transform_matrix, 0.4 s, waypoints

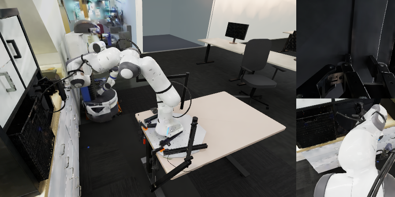R 806 -328 313, 100 -1 0, 0 1 100, 33. Camera 471 783 791, -33 -78 -53, -92 39 0
matrix: 0.012 -0.004 1.000 0.806 1.000 0.008 -0.012 -0.328 -0.008 1.000 0.004 0.313; gripper: 0.033

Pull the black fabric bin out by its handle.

matrix: 0.012 0.000 1.000 0.807 1.000 0.000 -0.012 -0.327 0.000 1.000 0.000 0.312; gripper: 0.000
